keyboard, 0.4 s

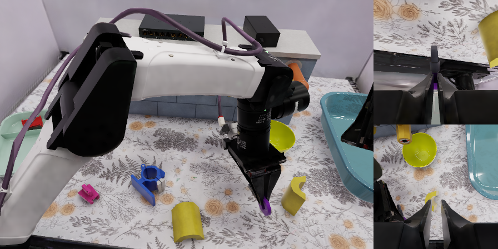R 290 294 292, 5 60 80, 98 13 -17, 16. L 160 431 257, 14 96 -23, 95 -7 29, 7. Camera 519, 3 69 72, 100 -4 0

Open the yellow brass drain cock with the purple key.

R> a27 f6 s5 i3 j5 L> a65 r67 w12 k6 q13 l15 x7
